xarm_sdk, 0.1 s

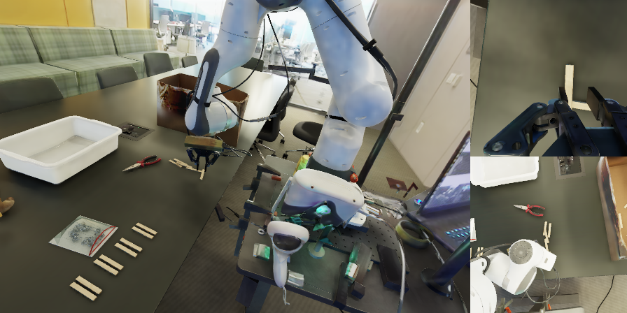R 447 -61 44, -1 0 -100, 94 35 -1, 27. Camera 89 662 599, 25 -82 -51, -91 -38 16
arm.set_servo_cartesian([447.4, -61.3, 44.0, -179.6, -0.4, 110.6])
arm.set_gripper_position(271)

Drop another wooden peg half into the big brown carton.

arm.set_servo_cartesian([444.7, -63.0, 44.2, -179.9, -0.3, 110.8])
arm.set_gripper_position(268)
